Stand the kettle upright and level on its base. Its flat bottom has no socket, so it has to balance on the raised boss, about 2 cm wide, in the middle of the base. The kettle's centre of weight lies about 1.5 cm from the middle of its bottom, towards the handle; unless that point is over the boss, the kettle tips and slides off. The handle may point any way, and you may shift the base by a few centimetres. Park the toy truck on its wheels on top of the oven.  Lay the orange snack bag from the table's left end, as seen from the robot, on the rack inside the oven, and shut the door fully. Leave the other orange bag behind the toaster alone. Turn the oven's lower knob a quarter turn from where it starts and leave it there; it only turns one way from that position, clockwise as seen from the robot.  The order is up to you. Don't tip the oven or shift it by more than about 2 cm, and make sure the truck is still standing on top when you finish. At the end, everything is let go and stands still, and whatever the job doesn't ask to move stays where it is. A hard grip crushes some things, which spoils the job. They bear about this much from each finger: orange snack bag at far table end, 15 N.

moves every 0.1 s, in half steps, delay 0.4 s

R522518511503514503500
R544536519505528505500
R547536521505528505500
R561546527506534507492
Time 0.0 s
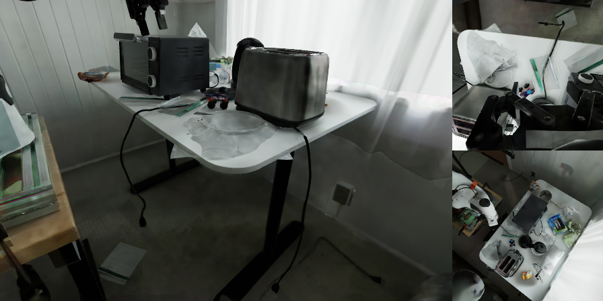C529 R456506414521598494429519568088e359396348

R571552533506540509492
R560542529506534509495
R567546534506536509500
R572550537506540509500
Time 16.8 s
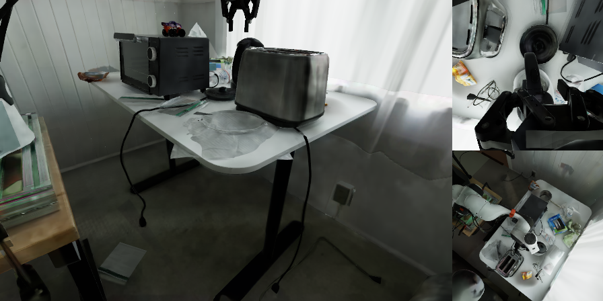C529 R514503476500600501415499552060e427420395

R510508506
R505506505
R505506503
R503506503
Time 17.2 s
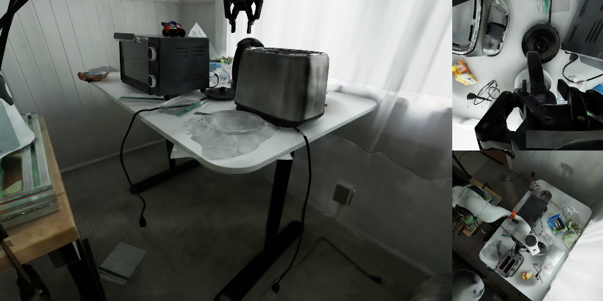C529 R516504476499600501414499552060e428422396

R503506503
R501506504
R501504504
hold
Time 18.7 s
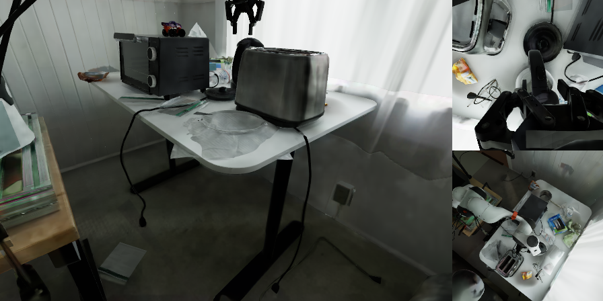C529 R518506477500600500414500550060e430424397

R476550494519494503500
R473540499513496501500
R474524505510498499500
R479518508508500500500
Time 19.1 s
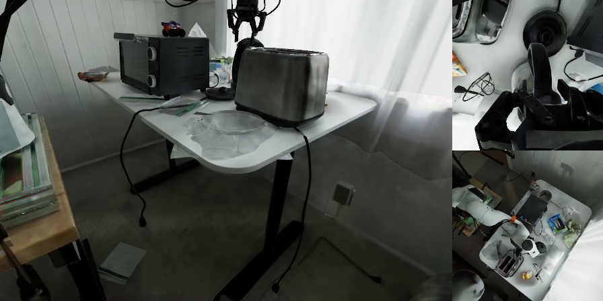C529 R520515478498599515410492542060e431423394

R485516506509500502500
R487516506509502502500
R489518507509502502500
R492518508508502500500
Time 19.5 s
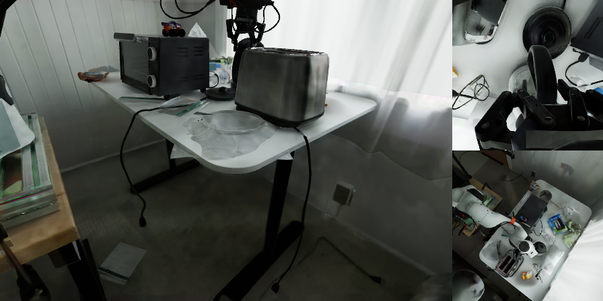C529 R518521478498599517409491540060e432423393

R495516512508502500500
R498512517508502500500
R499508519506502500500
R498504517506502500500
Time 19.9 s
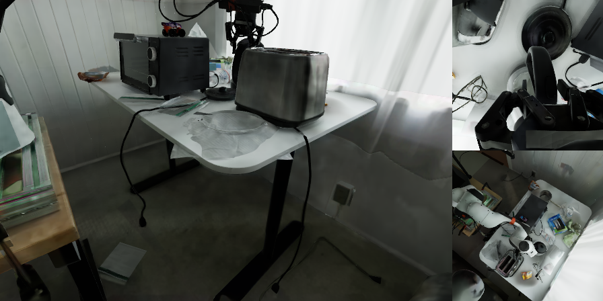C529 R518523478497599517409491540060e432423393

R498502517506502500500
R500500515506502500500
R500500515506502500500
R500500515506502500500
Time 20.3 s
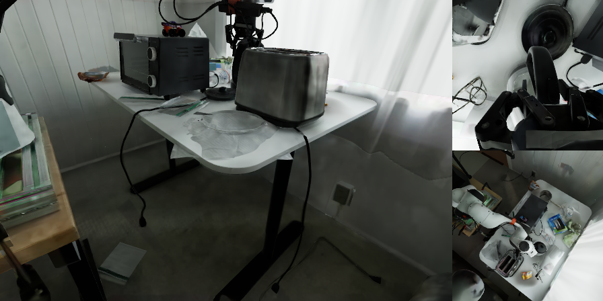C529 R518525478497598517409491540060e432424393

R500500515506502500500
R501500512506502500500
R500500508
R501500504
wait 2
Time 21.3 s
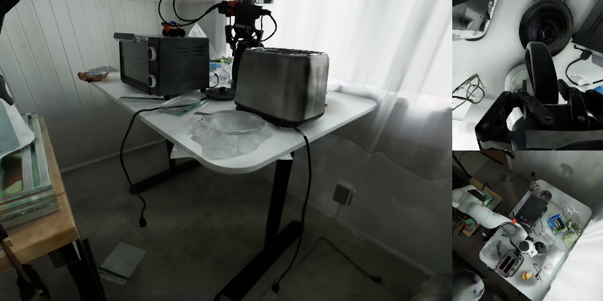C529 R518525481498598520409489540060e433425393

R498500499500498500460
R499500498500500500463
R499500498500500500463
R499500498500500500463
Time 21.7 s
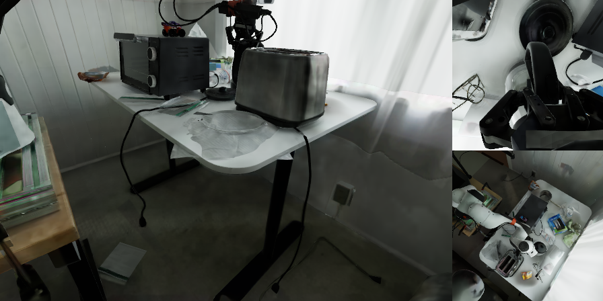C529 R518525481497598520409489540037e433425393

hold
hold
hold
hold
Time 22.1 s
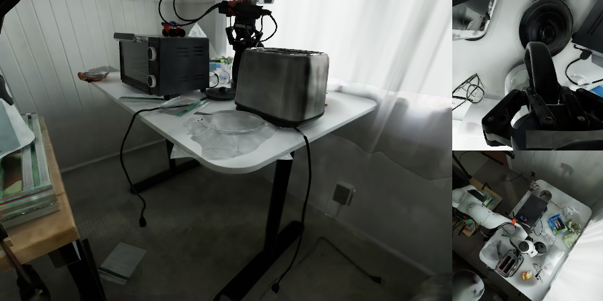C529 R518525481497598520409489540037e433425393

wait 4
R503488503
R506476509503500497490
R509458512
R512440515
R512412515
R512386513
R509366512503502497490
R505354509505504497490
R487366499503514497490
R472384487503524497490
R453414471502538499490
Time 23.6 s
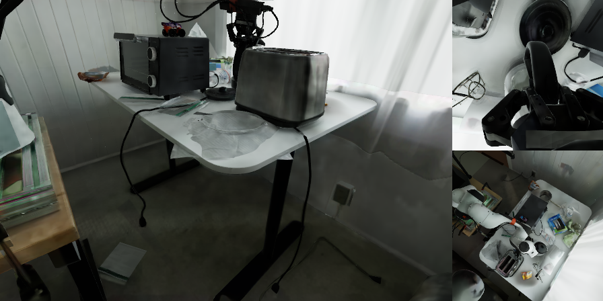C529 R519519481497598521409489540037e432424393

R435436458502548499490
R428452447501554498490
R424456440501556496490
R421458438500556494490
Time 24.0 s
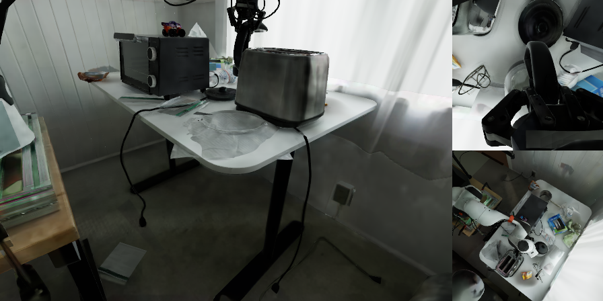C529 R518508481499598522412489546037e428418391

R419458439500556492490
R419462445502552491490
R425462454502546491490
R438462461504538491490
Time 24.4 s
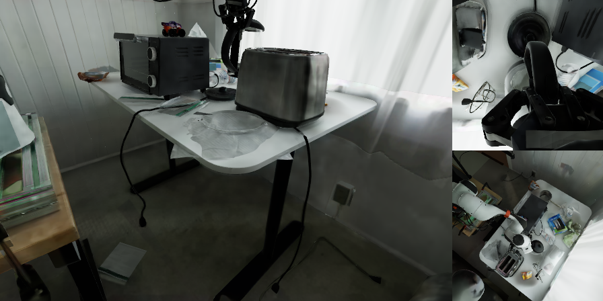C529 R508509474502598520426488566037e420410387

R450462470504530491490
R465460478504524491490
R475456484504520491490
R483454490503518489490
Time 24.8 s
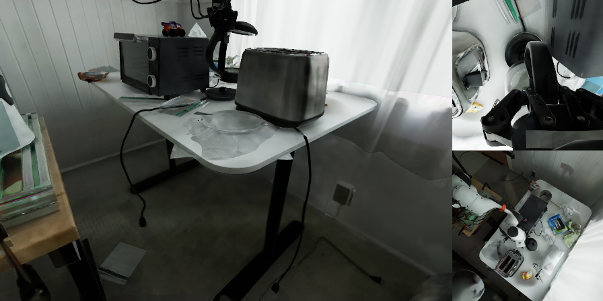C529 R497511467506598518442489580037e411403383

R488452495503516489490
R489450497503514489490
R491450496503514489490
R493450496503514489490
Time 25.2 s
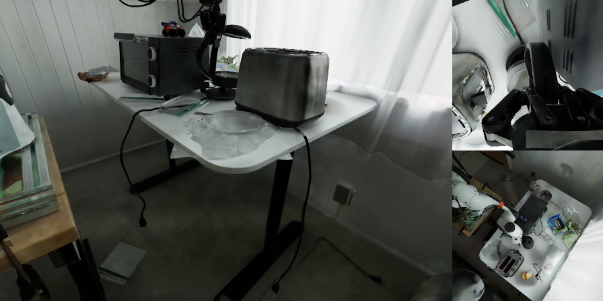C529 R491514464507598517449489585037e406401381

R498448499503510489490
R502446501503508489490
R507444504503506489490
R510444506503506489490
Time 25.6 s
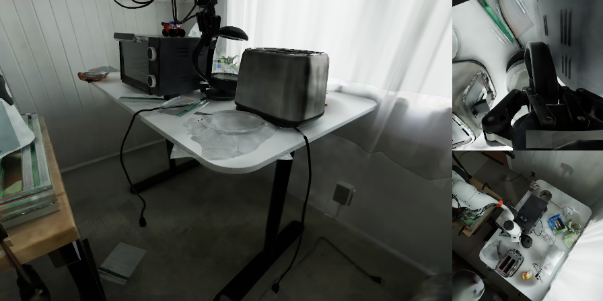C529 R488515463508598517453489588037e404400380

R512444505503506489490
R512444505503506489490
R509448504503504489490
R505462503502502491490
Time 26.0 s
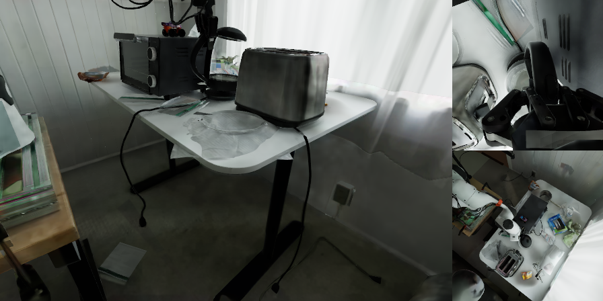C529 R487515462508598517454489588037e403399379

R500482500
hold
R501512498
R504514499
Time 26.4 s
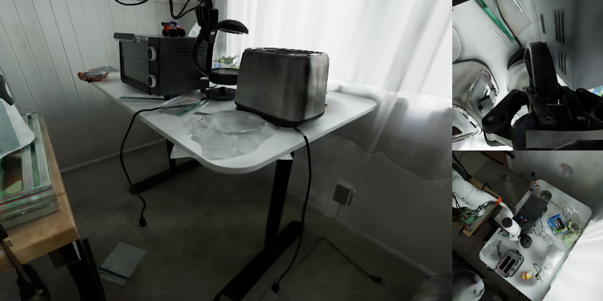C529 R489508463513597518456489589037e400398378

R505508503
R506504507
R506502509
R506502509
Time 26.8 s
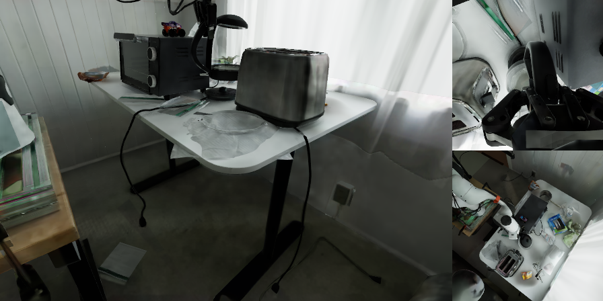C529 R488508462514597518456490589037e398397377

R506502507
R504500507
R504498507
R503498505
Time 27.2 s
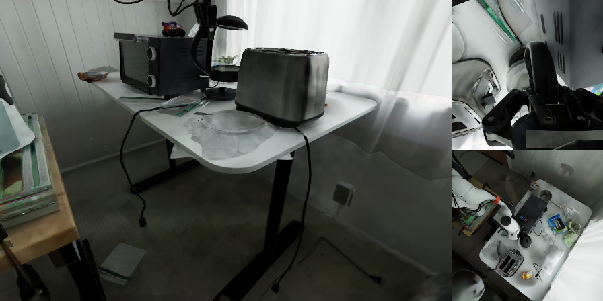C529 R488508462514597518456490589037e399397377

R501498504
hold
hold
hold
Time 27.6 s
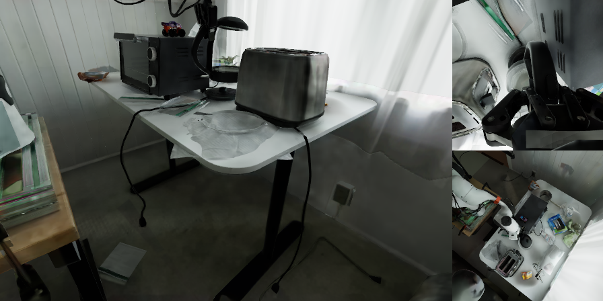C529 R489508463514597518456490589037e399398378

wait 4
R497508495
R497516495
R494520493
R494522493
R494522493
R497522495
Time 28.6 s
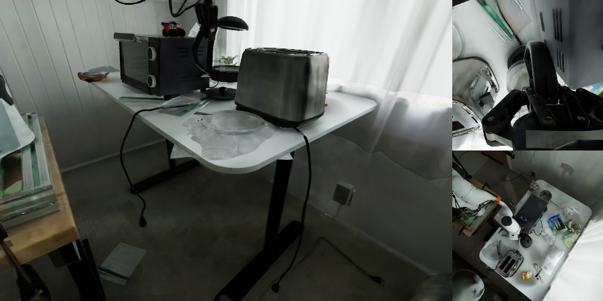C529 R488509463514597518456490589037e400398378

R497524495
R499518496
R499514496
R499508496
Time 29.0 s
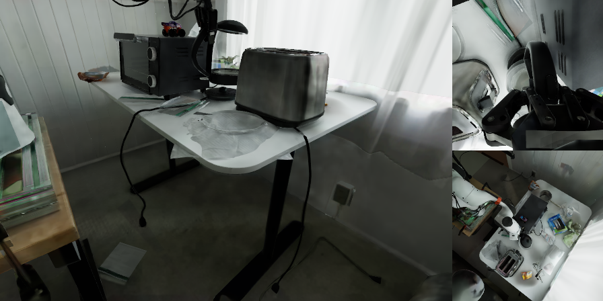C529 R488511463512598517456490589037e401398379

R499504496
R499502496
R499502496
R497502495
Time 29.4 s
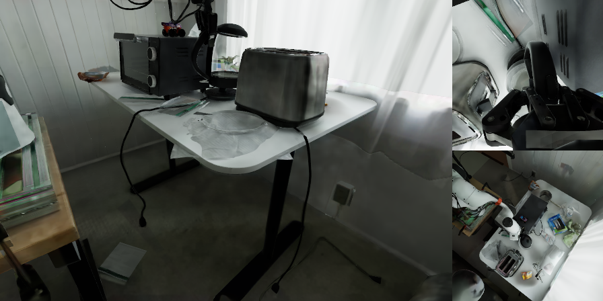C529 R488513463512598517456490589037e402399379

R497502495
R497500495
R497496495
R497494497
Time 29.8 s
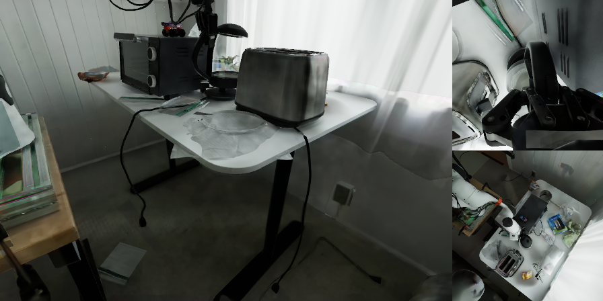C529 R488514463513597518456490589037e402399379

R497492497
R498498499
R498504499
R499510498
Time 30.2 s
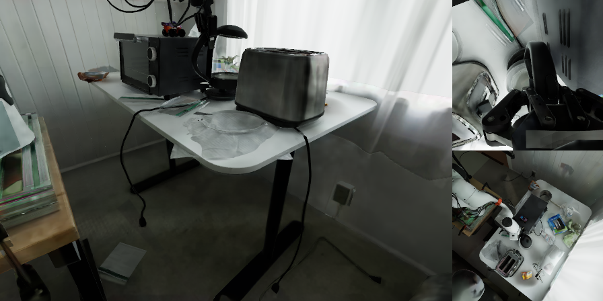C529 R488515463514597518456490589037e401399379

R500512500
R500514500
R502514501
R503514503
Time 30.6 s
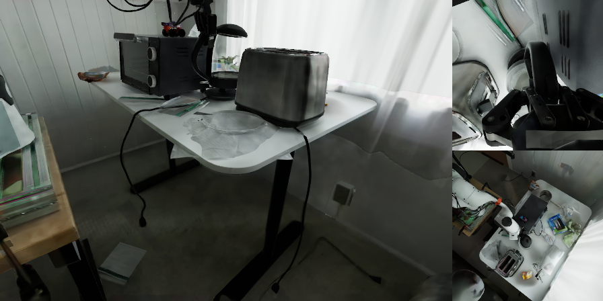C529 R488514462514597518456490589037e401398379

R503516503
R505516505
R505518505
R506520507
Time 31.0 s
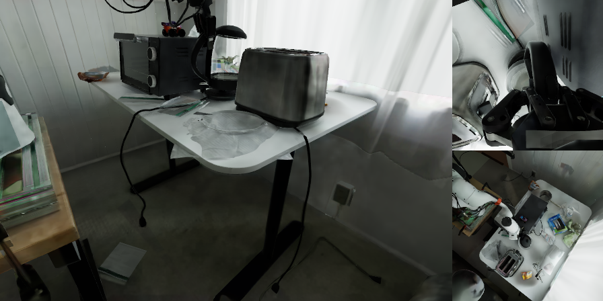C529 R487515462514597518456490589037e401398379

R506520507
R506522507
R506522509
R506522507
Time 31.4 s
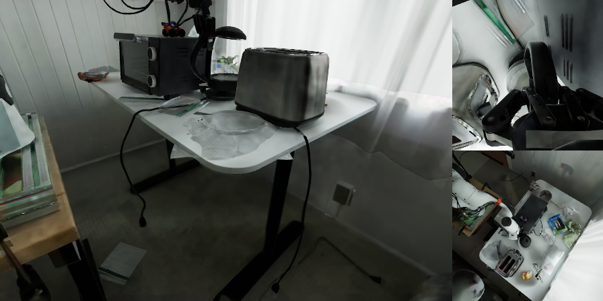C529 R487516461514597518455490589037e401398379

R506522507
R506522507
R506522507
R506522507
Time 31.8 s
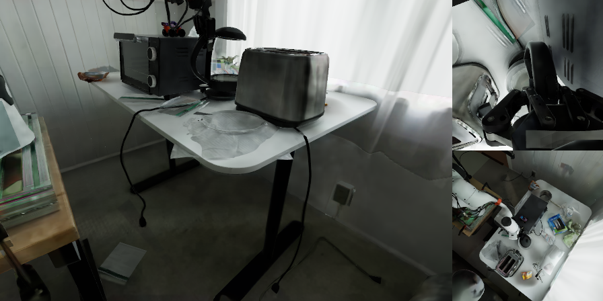C529 R487516461515597518455490589037e401398379

R506522507
R503522505
R503522505
R503522505
R503522503
R501522502
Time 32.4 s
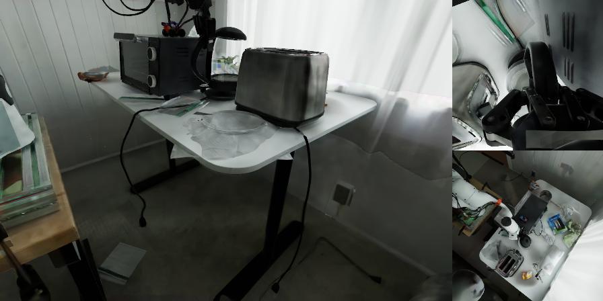C529 R487516462515597519455490589037e401399379

R498522501
R495522497
R495522497
R495522497
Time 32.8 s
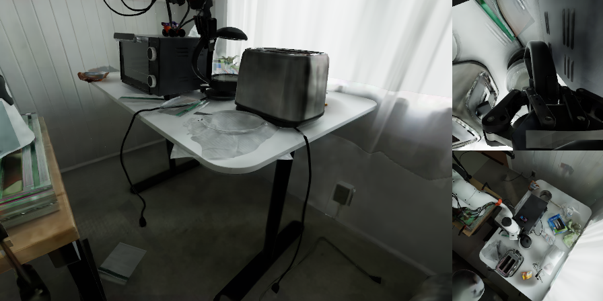C529 R488516463515597519455490589037e402399379

R495518497499500504523
R495514497499500504523
R491508496499500504523
R488500493497500505515
R478476487499500504506
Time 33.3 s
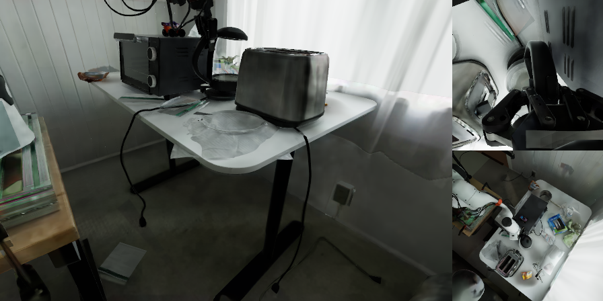C529 R488516463515597519455490589037e402399380

R469456484
R464422481
R459390478
R449376479495494505500
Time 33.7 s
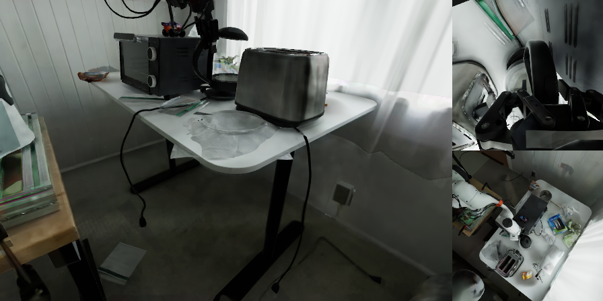C529 R489518463515597519455489589060e403399380

R439376481496488507500
R425402489492476508500
R414428494490466509500
R407452500488458509494
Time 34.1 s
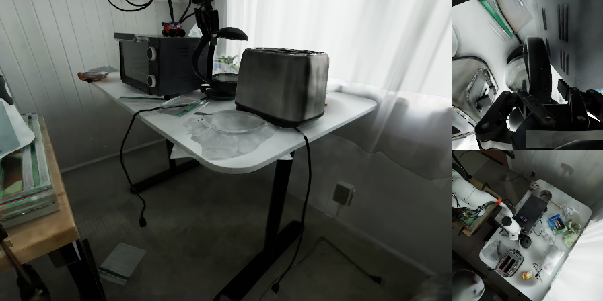C529 R489508463516597519454490588060e399398378

R402466506488452509494
R402470506488450509493
R400470506486448510500
R402468504486446510500
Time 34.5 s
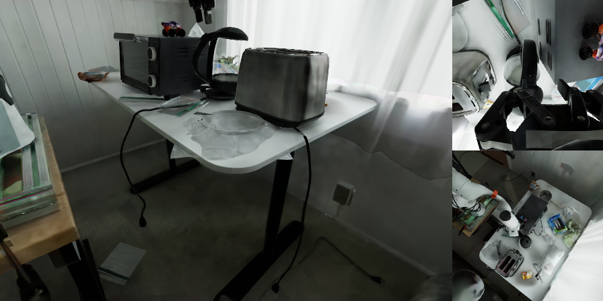C529 R482496465513598517442494581058e392395374

R402466504486446510500
R404466503486446510495
R403466501486446510495
R405468501486446508494
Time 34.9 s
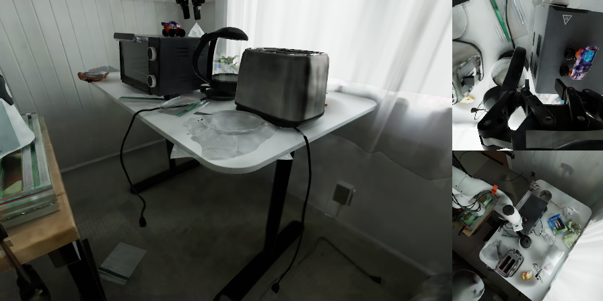C529 R471493469508599513423498563051e390395374

R405470501486446508500
R405474501485446506500
R404476499485446504500
R404482499484446502495
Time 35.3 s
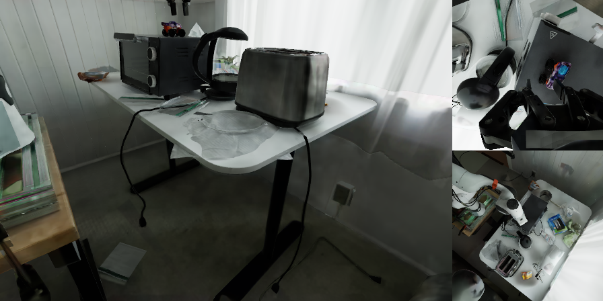C529 R460491472503600509408499540045e388395375

R404486497484446502495
R401494500484446500494
R401502500484446500500
R399510502483446498500
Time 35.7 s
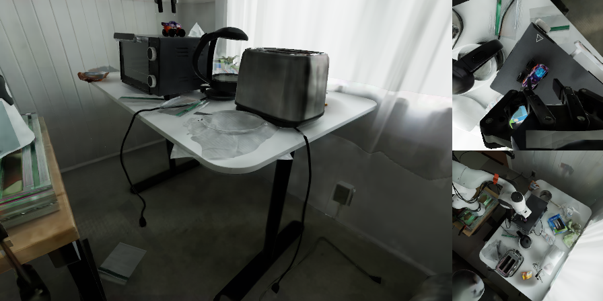C529 R448489477500600504401499513042e386395375

R401518502483448498500
R424516494485462500500
R426520493485462500495
R426522493485460498495
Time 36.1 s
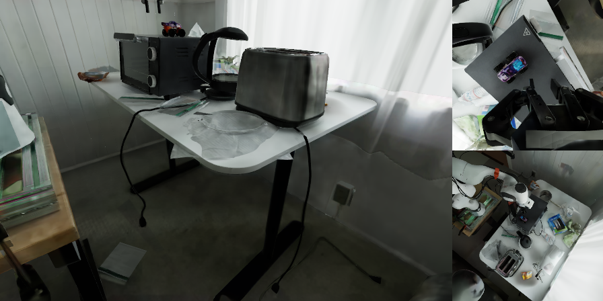C529 R435490481501600499401501486036e385395377

R435518489485466500500
R430518492485466498500
R433516491485466498500
R437514490487466497500
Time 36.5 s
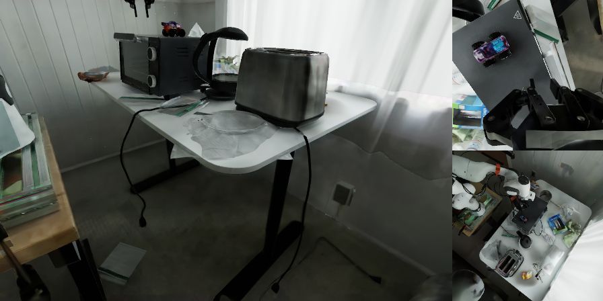C529 R424494485503600495406501465031e385395379

R453506486489476499500
R461502486489480499495
R469502486489482499495
R469502486489482499500
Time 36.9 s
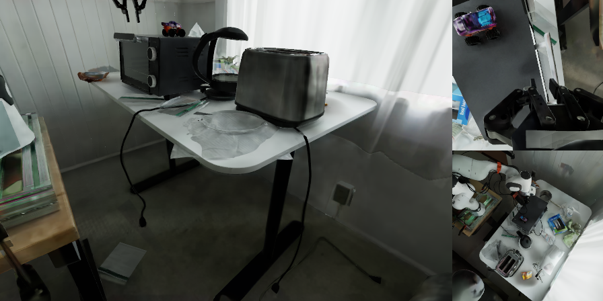C529 R414498488506599492414501449031e385396381

R469500486489484499500
R473498484492488500500
R475496484492488500500
R477496483491488498500
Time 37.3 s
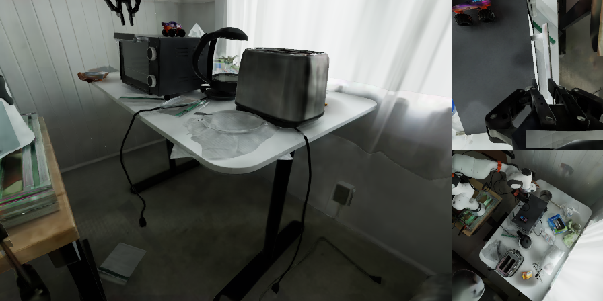C529 R410500489508599490419501441026e385396383

R477496483491488498500
R479494483491490498500
R485492481492494500500
R490490478494496500500
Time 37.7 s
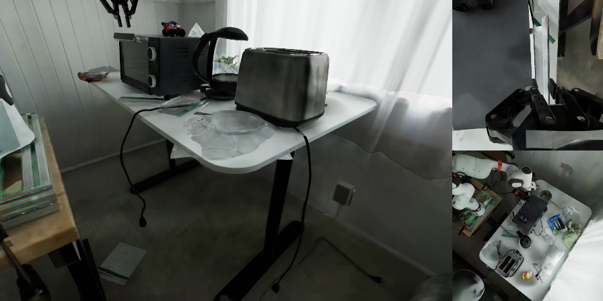C529 R407501490508599490423500436026e385397384

R494490477494498500500
R496490476494500500500
R496490476494500500500
R494488479494500500500
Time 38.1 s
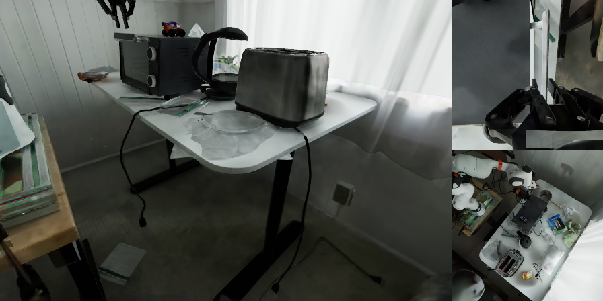C529 R405502491509599490425500434026e385397385

R495488483
R496490486
R497492490
R498496494
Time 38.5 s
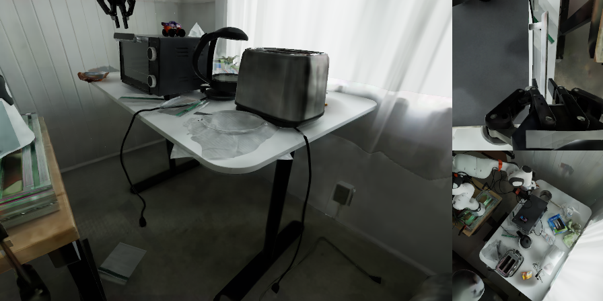C529 R404502489509599487425498434026e385397385

R497500497
R497504497
R497506497
R497506497
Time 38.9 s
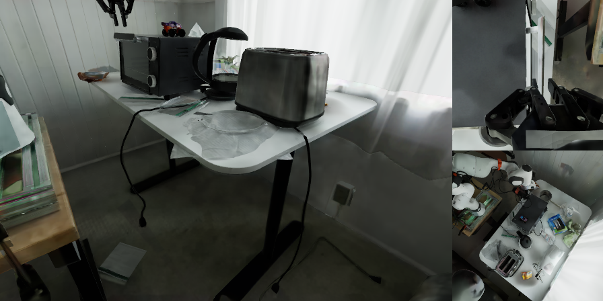C529 R404500488510599486425498433026e384397384

R498504499
hold
hold
hold
hold
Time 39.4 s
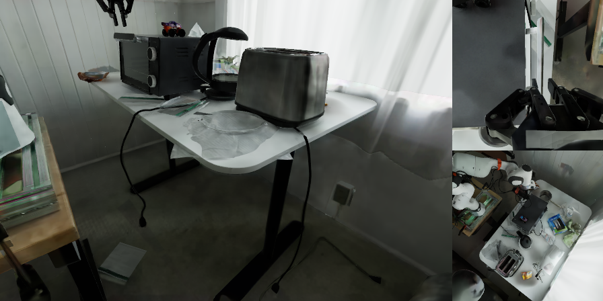C529 R404500488510599486425498434026e384397384

R502518501501500498500
R502536501503498495500
R502550501503498495500
R504556501502500493500
R497544495502500493500
R487532491504502491500
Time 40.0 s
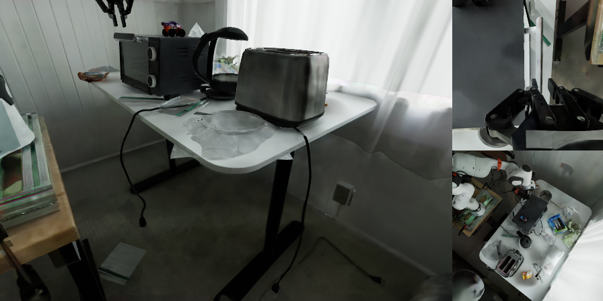C529 R404502488509599486425498434026e384397384

R475522484506502490500
R466516474508502485500
R451518457515502477500
R441520443519502472500
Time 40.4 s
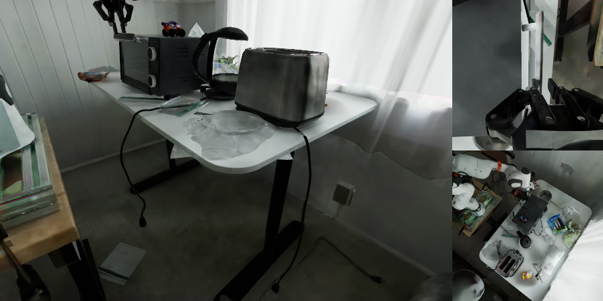C529 R402508486509599487426498433026e383396384

R455514450518502474500
R456518445521502471500
R461524446526502466500
R472520458521502471500
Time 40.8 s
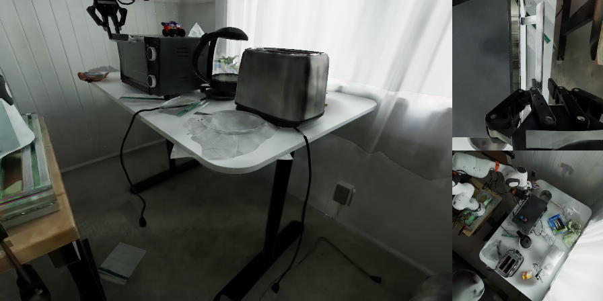C529 R396512482514599492426505433026e379395380

R465530456523502471500
R464534458527502470500
R471526470524502475500
R467534470526502472500
